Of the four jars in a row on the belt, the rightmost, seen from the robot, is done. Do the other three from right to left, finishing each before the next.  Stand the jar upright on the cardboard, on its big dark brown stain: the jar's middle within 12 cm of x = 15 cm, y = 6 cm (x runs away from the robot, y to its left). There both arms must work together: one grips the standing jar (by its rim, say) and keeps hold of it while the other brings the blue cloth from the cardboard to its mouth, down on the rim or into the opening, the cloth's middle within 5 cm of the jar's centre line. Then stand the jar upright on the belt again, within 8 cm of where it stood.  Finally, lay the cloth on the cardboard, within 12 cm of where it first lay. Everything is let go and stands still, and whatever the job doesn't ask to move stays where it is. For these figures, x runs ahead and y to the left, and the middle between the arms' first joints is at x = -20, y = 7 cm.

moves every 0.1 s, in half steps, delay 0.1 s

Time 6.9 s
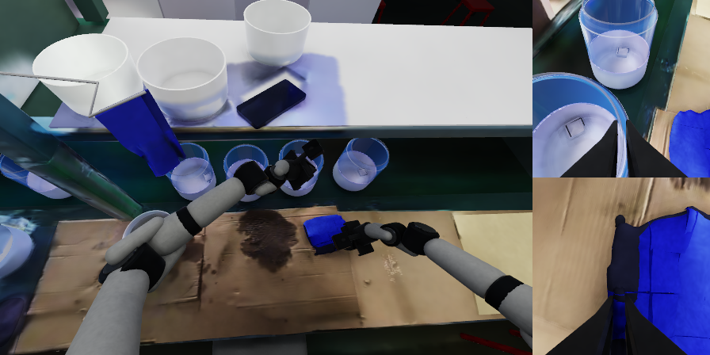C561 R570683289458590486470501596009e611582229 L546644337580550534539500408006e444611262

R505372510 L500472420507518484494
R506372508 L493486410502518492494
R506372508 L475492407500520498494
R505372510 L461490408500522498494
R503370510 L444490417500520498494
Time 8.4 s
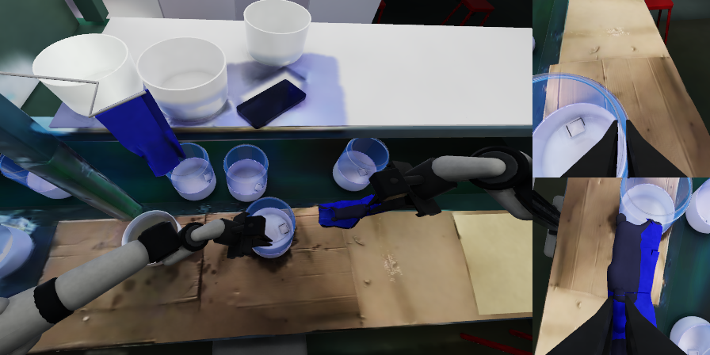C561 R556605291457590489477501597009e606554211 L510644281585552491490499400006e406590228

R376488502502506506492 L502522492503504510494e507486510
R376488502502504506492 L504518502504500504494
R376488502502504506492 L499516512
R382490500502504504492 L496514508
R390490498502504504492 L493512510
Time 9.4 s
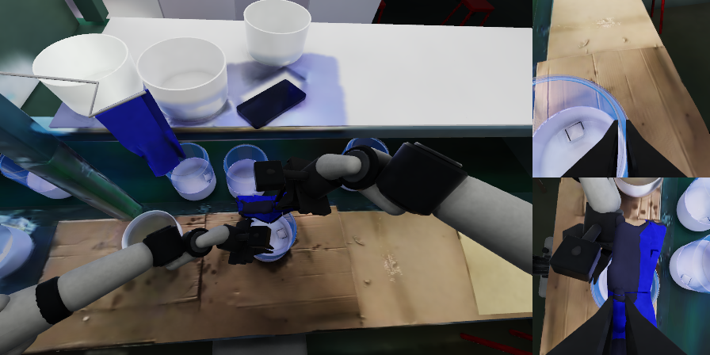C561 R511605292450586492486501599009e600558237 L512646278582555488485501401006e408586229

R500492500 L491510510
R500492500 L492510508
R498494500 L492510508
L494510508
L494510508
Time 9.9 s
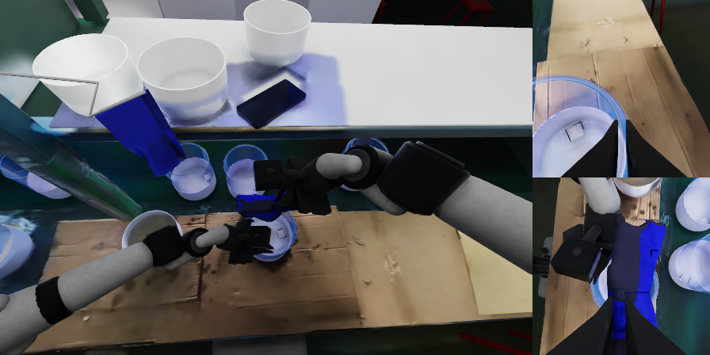C561 R511604292450587493486500599009e599557236 L512646278582555488485501401006e408586229

L494510508
L491510510
L492510508
L492510508
L492510508
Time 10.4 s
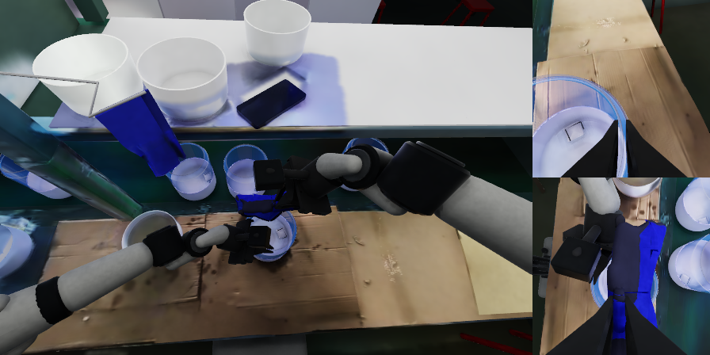C561 R511604292450587493486500599009e599557236 L512646278582555488485501401006e408586229

L494510508
L494510508
R500516500 L494510508
R500532500 L492510508
R500560498 L492510508
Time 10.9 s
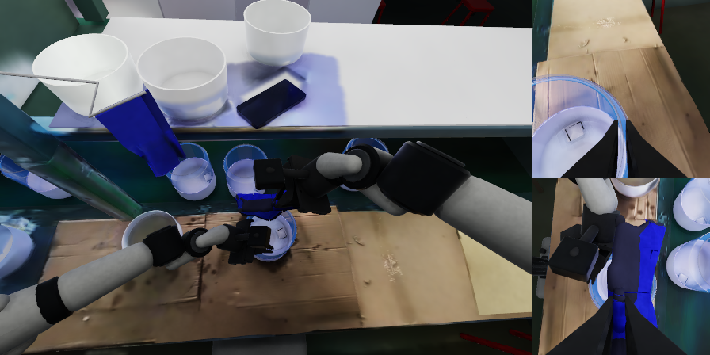C561 R511604293450587494487499599009e600558237 L512646278582555488485501401006e408586229

R500584496 L494510508
R498596496 L494510508
R496596496 L492510508
R498582494e501524510 L491510510
R496566494e500516508 L494510508
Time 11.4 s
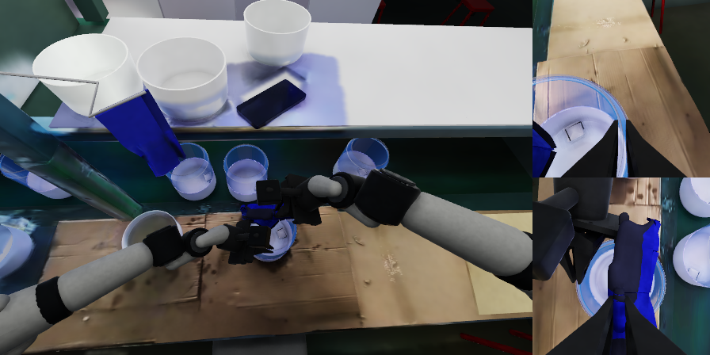C561 R513622294451587495489499599009e601564239 L512646278582555488485501401006e408586229

R504550504 L494510508
R507540510 L492510508
R492532506 L492510508
R474526503 L492510508
R478510499 L494510508
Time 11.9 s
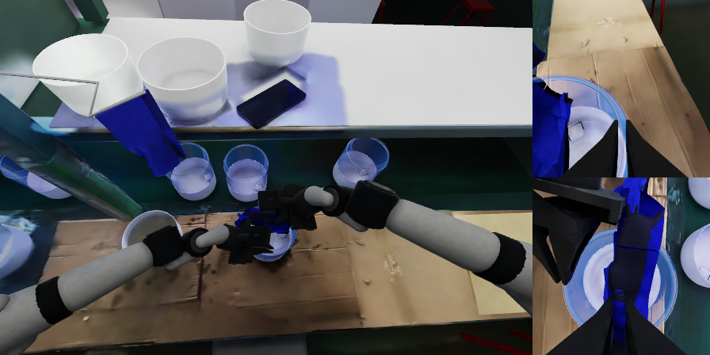C561 R512635295451587495488499599009e601568241 L512646278582555488485501401006e408586229

R496506492 L494508508
R504504492 L494510508
R504504494 L492510508
R498506492 L492510508
R498506494 L494510508
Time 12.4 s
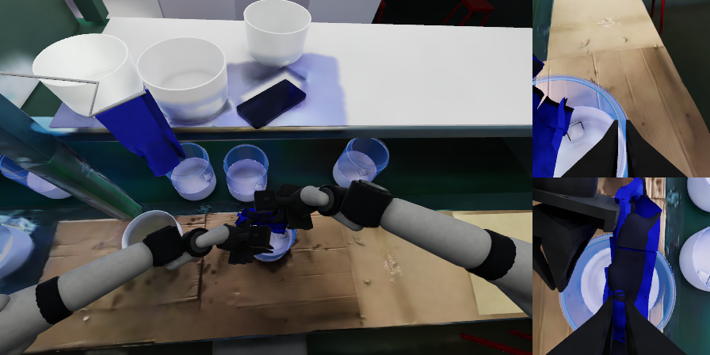C561 R512635295451587495488499599009e600569243 L512646278582555488485501401006e408586229

R498504494 L494510508
R498504494 L492510508
R498504494 L492510508
R498502496 L494510508
L494508508
L492510508
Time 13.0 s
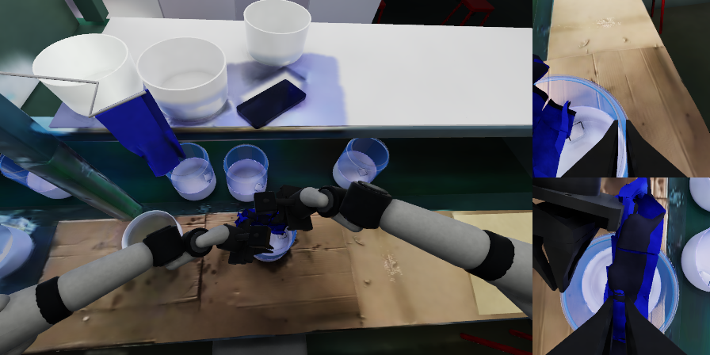C561 R511636295451587494487500599009e600569242 L512646278582555488486501401006e408586229

L492510508
L494510508
L494510508
L494510508
R500482500 L492510508
R500466498 L491510510
R500432498 L492510508
R500404502 L492510508
R502386504 L494510508
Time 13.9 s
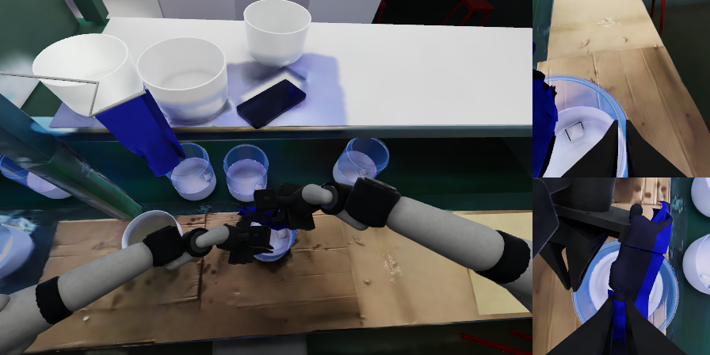C561 R511628293450586492486501599009e600566240 L512646278582555488486501401006e408586229

R504382498 L494510508
R536400500 L494510508e506486504
R570422504 L492510508e506484504
R608458508 L491510510
R620482506 L491508510
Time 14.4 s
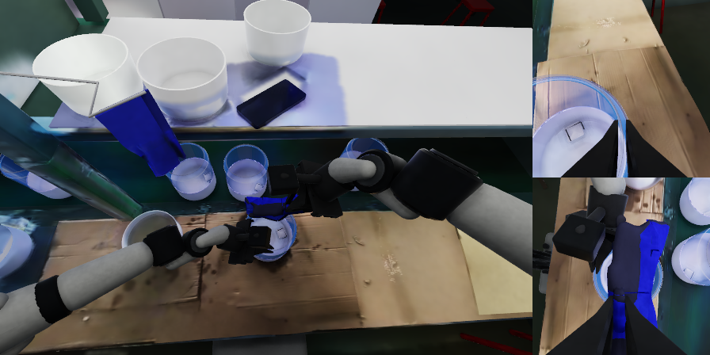C561 R519605292451586492485501599009e602556229 L512646278582556488485501401006e408584230

R630494507502506500493 L492510508
R628496507 L492510508
R628496505 L490494507500498500495
R628498503 L488478507498498498495
R620500502 L495468514498496492495
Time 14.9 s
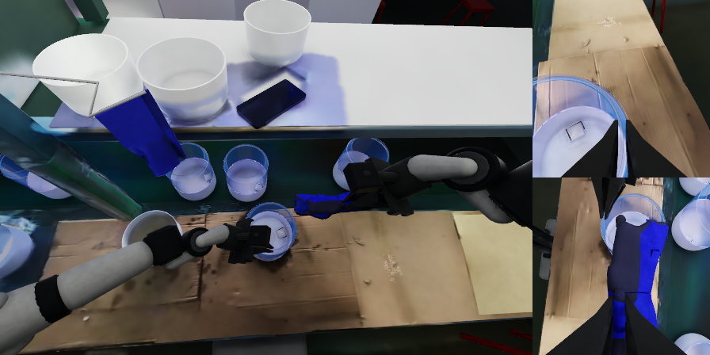C561 R549603292450586493485499599009e606553211 L511646278582556489486501401006e408584230

R610500502 L507462522499494486495
R582500500 L540458540501490476495
R562500501 L563458555502484470495
R532500502 L587468563501482478495e531542562
R512500503 L597476561501482488495e542542572
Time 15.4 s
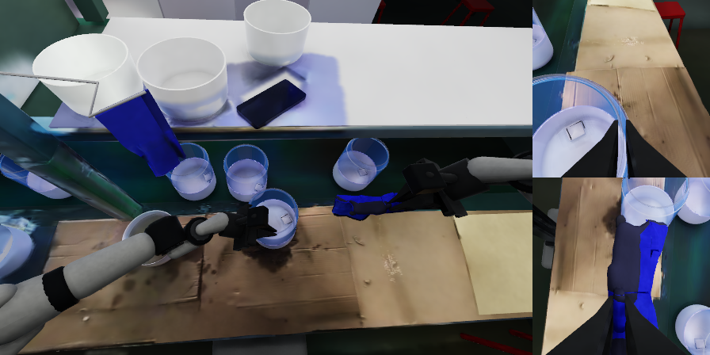C561 R569602292450586494486499599009e606552204 L516641289589545499499500400006e410588234

L599478565502484494495
L595474567504484494495
L588478571502484494495
L585480568500484494495
L576478576502484494495
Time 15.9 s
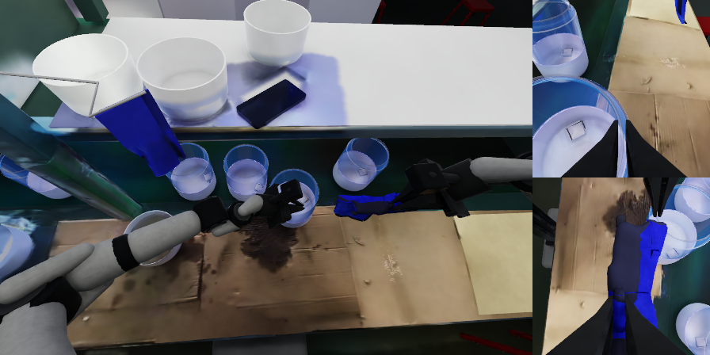C561 R570603292450586494486499599009e606552204 L534642308588544516518500402006e423598250

L572478580502484494495
L556478585502482494495
L542480584502484496495
L528492578498486504495
L518502573497486510495
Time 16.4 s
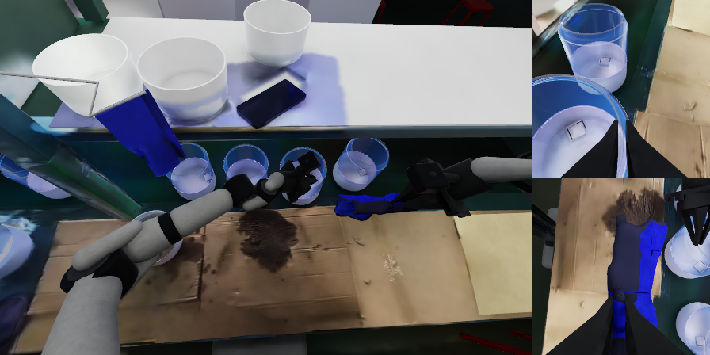C561 R570603292450586494487499599009e606552204 L545642330584545531535499406006e438604260

L517506557497490514495
L518504547497494514495
L519502529499498510495
L519502515500502506495
L516506503
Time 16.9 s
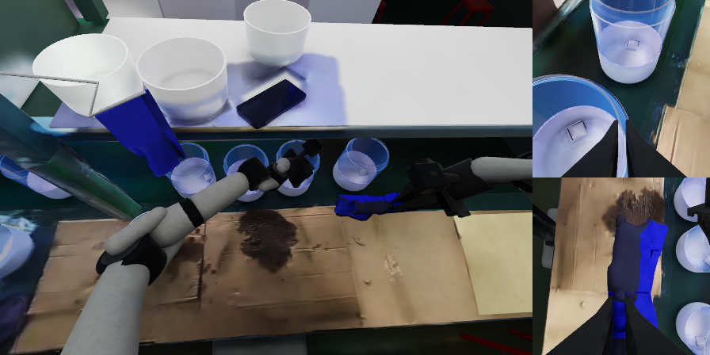C561 R570603292450586494487499599009e606552204 L545648343575556536544499410006e449603266

L510510499e508512500
L506506498e502512498
L504506494
L504504492
L504506492
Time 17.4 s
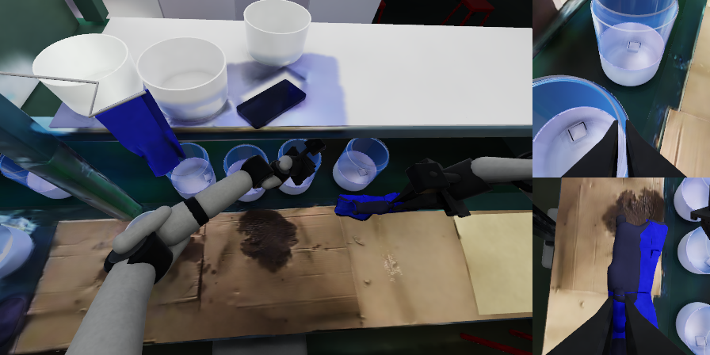C561 R570603292450586494487499599009e606552204 L546648344574556536543500410006e451604266

L504504492
L504504492
L504504492
L504504492
L502506494
L502506494
L502504496
L502504496
L500504496
L500504498
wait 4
L500502500500500500529
L498502500500500500529
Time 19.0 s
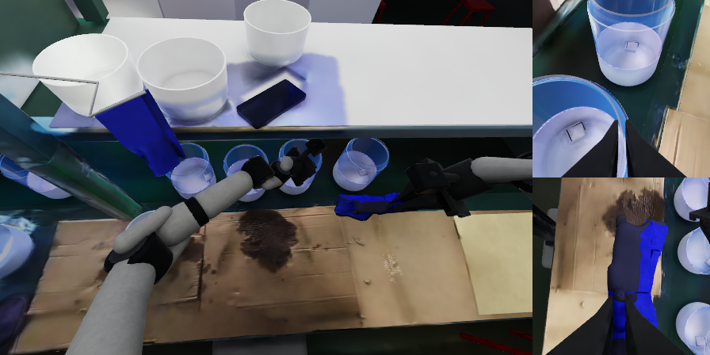C561 R570603292450586494487499599009e606552204 L547648343575556535542501409008e451604266

L498500500500498500523
L498494506500498500505
L498494506
L498492506
L498492506
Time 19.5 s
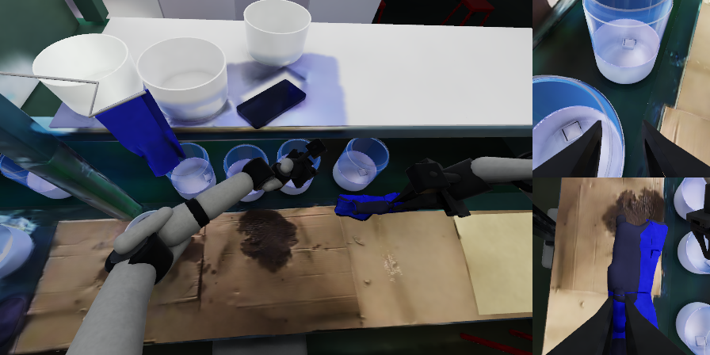C561 R570603292450586494487499599009e606552204 L547650342575557534542500409033e450605266

L496482504504500492500
L494474502507500488500
L474466497509502480500
L460458494511504477500
L418468490507508482500
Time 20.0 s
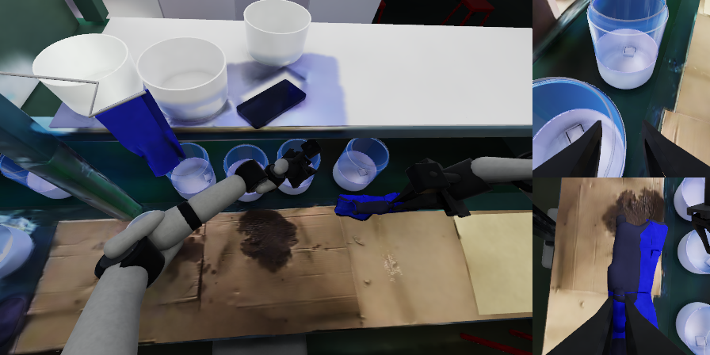C561 R570603292450586494487499599009e606552204 L545647342578552536541501409033e447606265

L389482484505514488500
L375488486505514490500
L375488486504514492500
L379490482502516498500
L379488484502518502500
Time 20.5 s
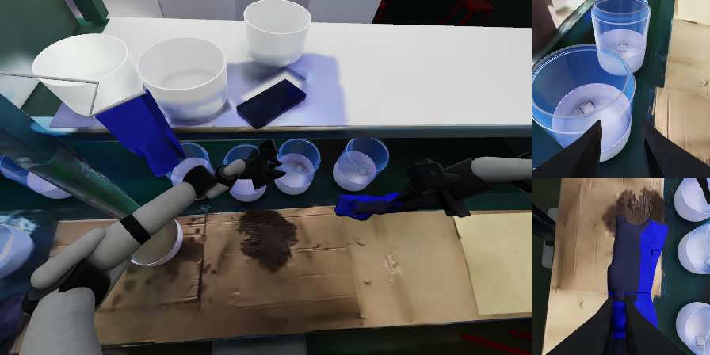C561 R570603292450586494487499599009e606552204 L521643338586542528531500405033e427603254

L387486486502516504500
L392488488502514504500
L432502497502508508500e481492481
L472512505501504512500e496500498
L504508500500504506500
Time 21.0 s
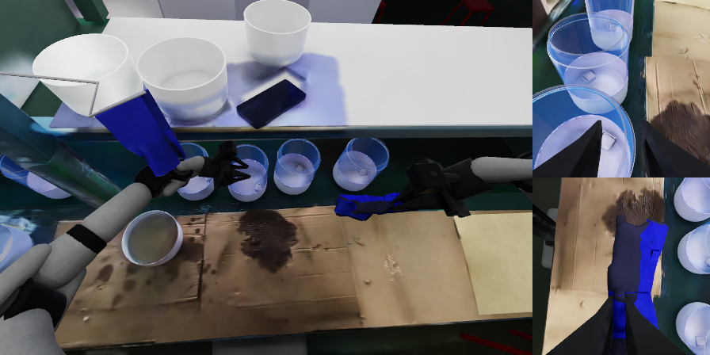C561 R570603292450586494487499599009e606552204 L494643335587547517519501402033e417596246

L512502495
L502496500
L500496502
L500496502
L500496502
L502496500
hold
L508508500500500506500
L514520501499500512500
L520524501497500514500
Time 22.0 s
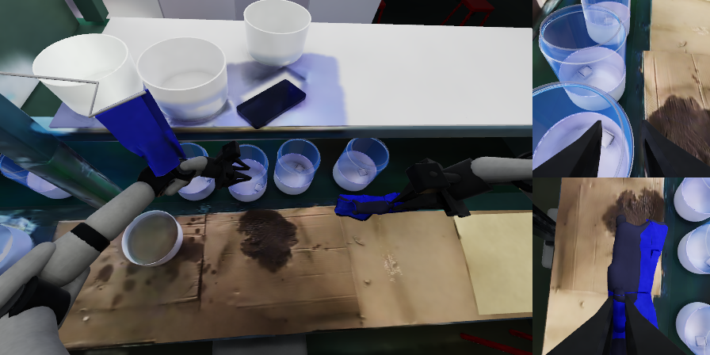C561 R570603292450586494487499599009e606552204 L496645334585550514517500401033e418597247

L520526503497500514500
L512514505499498510500
L506504502
L500498502500498500467
L498500500500500500467
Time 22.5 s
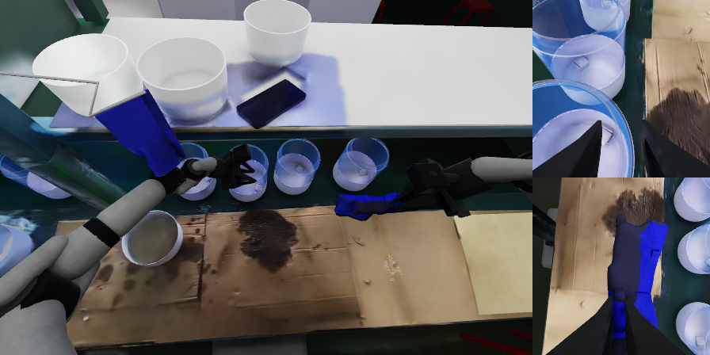C561 R570603292450586494487499599009e606552204 L499649334581557514517500401026e420597249

L498498500500500500481
L498500500500500500490
L500500500500500500491
L500500500500500500491
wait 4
L498484498500500498491
L496470498500500496491
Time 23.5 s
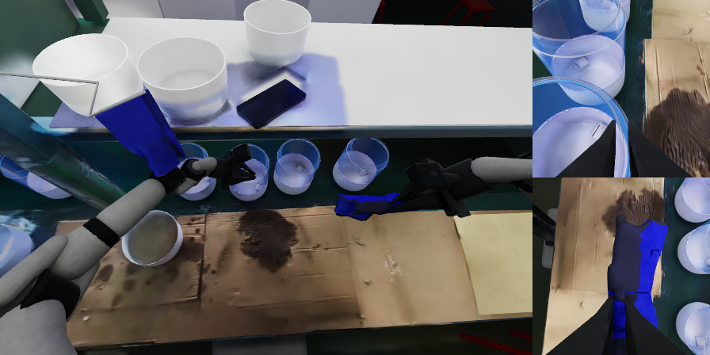C561 R570603292450586494487499599009e606552204 L499649334581557514517500401010e420597249

L485460481503502488491
L480450467505504480492
R486500499 L475452449505508476495
R470500500 L469458440505508478495
R442500501 L484468421503512486495
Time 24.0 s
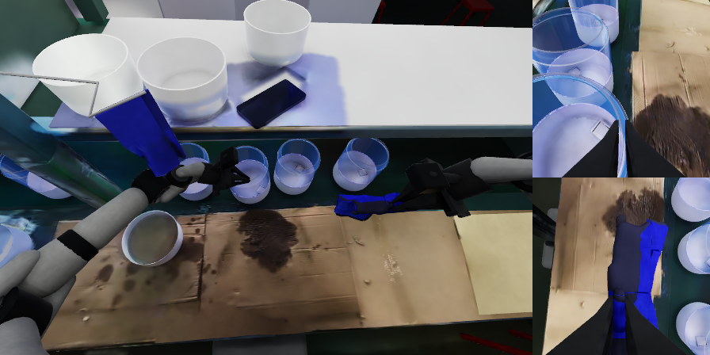C561 R569603292450586494487500599009e606553205 L494642326588547511513500401005e414594242

R420500500 L497480408502514492495
R398498499 L515488395500516494495
R388498500 L528488393500516496495
R380498500 L537488398502516498495
R380498500 L543486402506518498495
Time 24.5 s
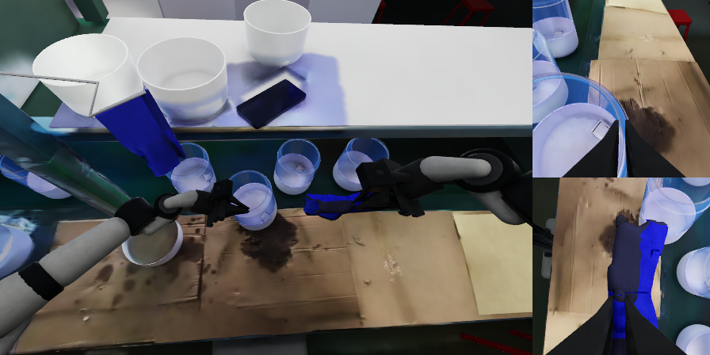C561 R548604292450586494488500599009e605553211 L496641300590543499500498400005e407587230

R382494500 L548494414506516506495
R382494500 L550502426505512514495
R390494498 L545510448505510520495
R396496495 L540512460505508518495
R422496496 L529516481505504512495
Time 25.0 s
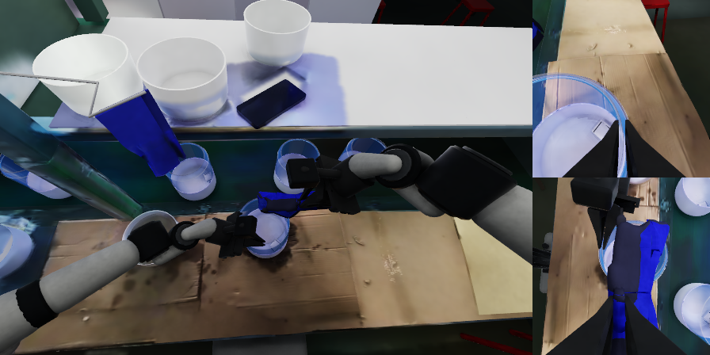C561 R524604293450586493488501599009e603555226 L506643281586551490489498401005e407583226

R440496497 L522516491506504506495
R472496501 L512516499
R490494501 L504518502
R498496502 L500512500
R500496502 L500510500e504496504
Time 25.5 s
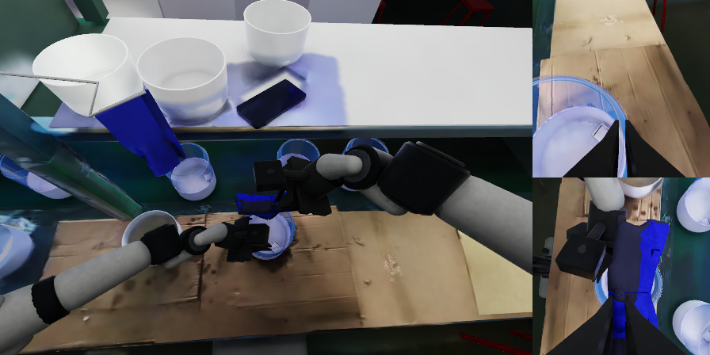C561 R511604292450586492486501599009e599556235 L510646279582556489486501401005e408585229

R500496504 L498512500e504494504
R500496504 L496512502
R500496502 L496510504
L496512504
L496512504
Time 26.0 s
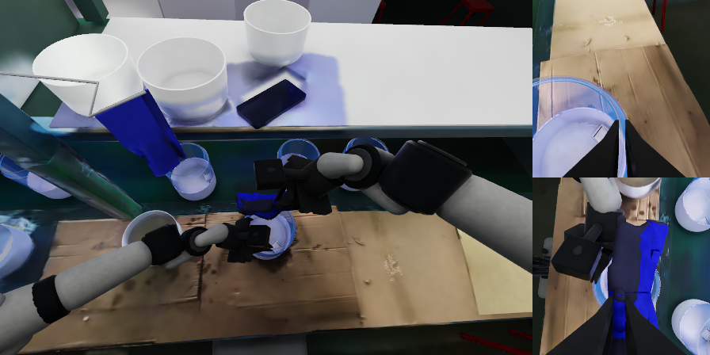C561 R511604292450586493486500599009e599556235 L511646279582556489485502401005e408584229

L494512504
L494512504
L494512502
L494512504
L494512504
L494512504
R500516500 L494512504
R500532500 L494512502
R500562500 L494512502
R500588498 L494512504
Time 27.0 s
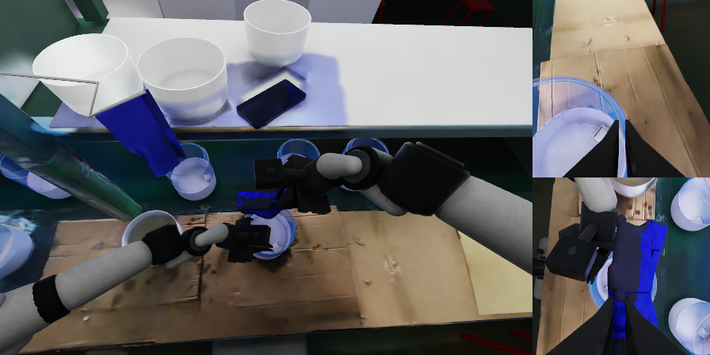C561 R511604293450586495488498599009e599556235 L511646279582556489485502401005e408584229

R498598496 L494512504
R496596496 L494512502
R496584496 L494512504
R498570494 L494512504
R504554500e500514506 L494512504
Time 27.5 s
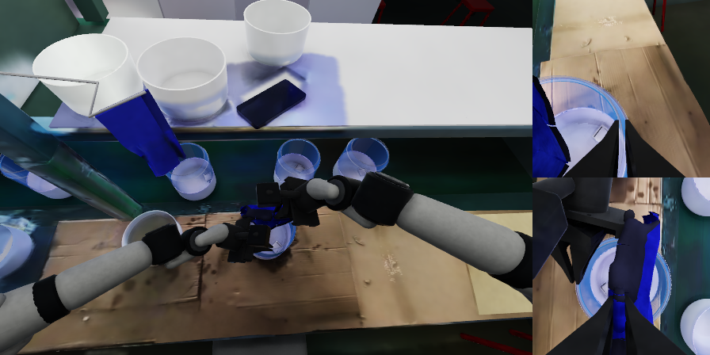C561 R513626294451587495489499599009e601564239 L511646279582556489485502401005e408584229

R510550503e500510502 L494512504
R494534506 L494510502
R472518507 L494512502
R480512499 L494512502
R498508492 L494512504
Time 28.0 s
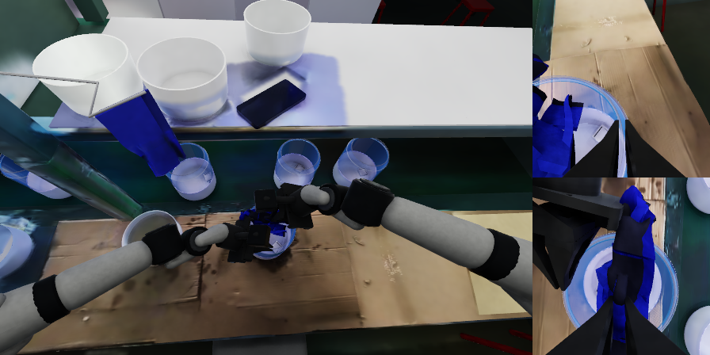C561 R511635295450587494487499599009e600567242 L511646279582556489485502401005e408584229

R504506492 L494512504
R504506494 L494512504
R500506494 L494512502
R498504494 L494512504
R498504494 L494512504
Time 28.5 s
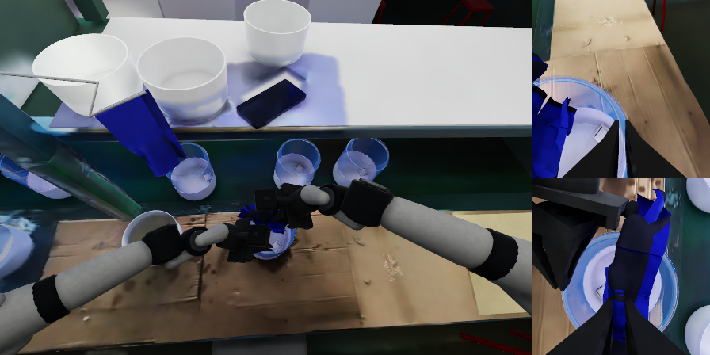C561 R512635295450587495488499599009e600568242 L511646279582556489485502401005e408584229

R498506494 L494512502
R500504496 L494512504
R498504496 L494512504
R498502498 L494512502
L494512502
L494512502
L494512504
L494512504
L494512502
L494512502
R502486500 L494512502
R502470498 L494512502
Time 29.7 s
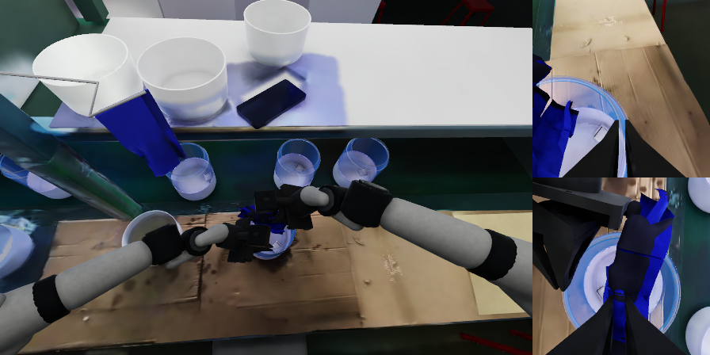C561 R511636295450587494487499599009e600568242 L511646279582556489485502401005e408584229

R500442500 L494512504
R500418502 L494512502
R500398502 L494512504
R502392500 L494512502
R516392499 L494512504
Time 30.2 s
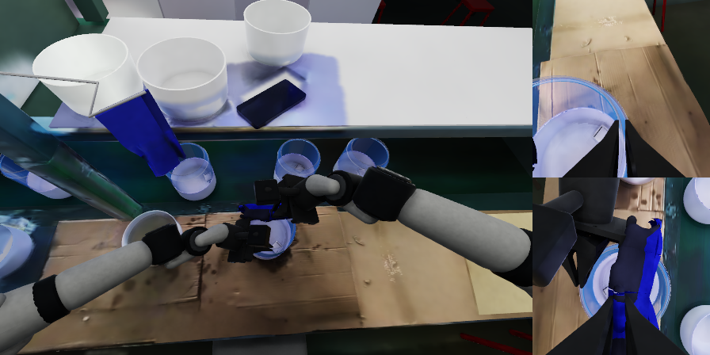C561 R511620294450586492486501599009e600562238 L511646279582556489485502401005e408584229

R532396500 L494512502
R572436500 L494512502e504490504
R598468499 L494512502e506490504
R614490498 L492496504496496500496
R614498494 L490480503496496498496
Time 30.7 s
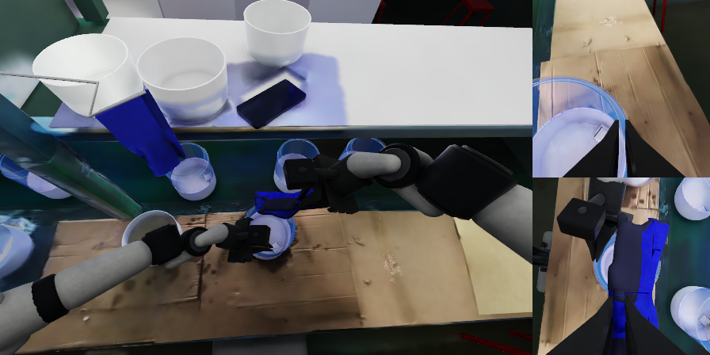C561 R525603293450586494486499599009e602554225 L511646279582556489486502401005e409582229

R602498493 L481472513496496492496
R594496497 L477466525499496486496
R574496500 L465462550499494478496
R556498499 L450468568499490476496
R528498499 L445480589501484484496
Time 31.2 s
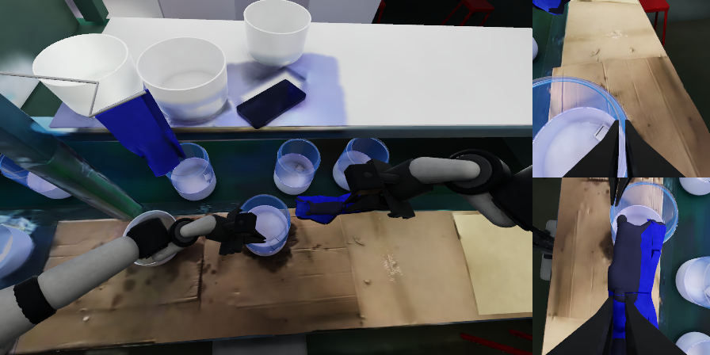C561 R546602291450586494486499599009e605553210 L506641283587549490488500401005e408581227

R510498501 L451490596498484492496
R504498502 L461492604500484496496
R504498502 L472486607502486496496
L483494599500486496500
R504498502 L489500598498486498500
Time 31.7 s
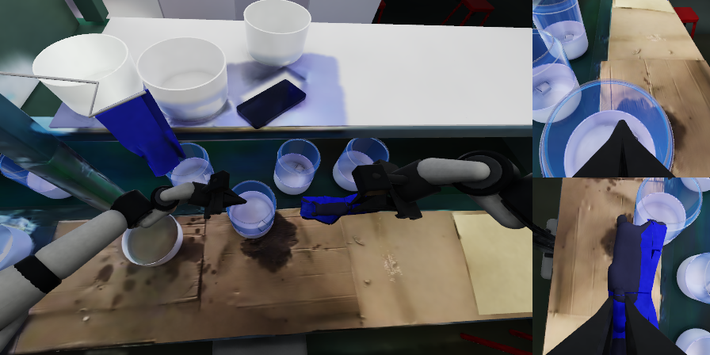C561 R549603291450586494486499599009e605553208 L494638308590543503502502400000e409585232

L506504584496488500500
R500500500 L500500500500500500500
L500500500500500500500
L491502512
L495498522
